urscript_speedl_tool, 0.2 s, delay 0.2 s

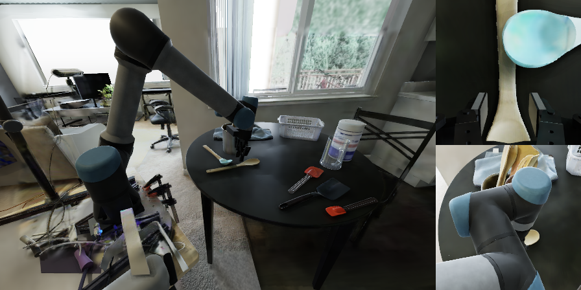R 102 433 706, -13 99 -5, -31 0 95, 37. Camera 496, -1 46 89, 100 3 0

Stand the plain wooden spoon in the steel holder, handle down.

speedl(in_tool([-0.006, 0.001, 0.124, 0.01, 0.00, -0.03]), a=5)
rq_move(142)
